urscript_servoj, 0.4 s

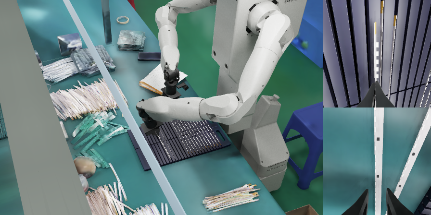R joints -41 -43 82 111 50 29 77, 372 -75 36, 0 1 -100, -17 99 1, 22. L joints 62 33 -93 -77 2 43 77, 528 102 34, -32 1 -95, -95 4 32, 1. Camera 1083 1425 1556, -29 -67 -68, -92 40 0
servoj([-0.7158, -0.7585, 1.4297, 1.9446, 0.8643, 0.5124, 1.3411]) # right
rq_move(192) # right
servoj([1.0788, 0.5714, -1.6190, -1.3494, 0.0265, 0.7427, 1.3473]) # left
rq_move(253) # left

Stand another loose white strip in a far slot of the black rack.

servoj([-0.7124, -0.7558, 1.4329, 1.9382, 0.8696, 0.5174, 1.3381]) # right
rq_move(190) # right
servoj([1.0771, 0.5696, -1.6093, -1.3509, 0.0109, 0.7548, 1.3528]) # left
rq_move(255) # left
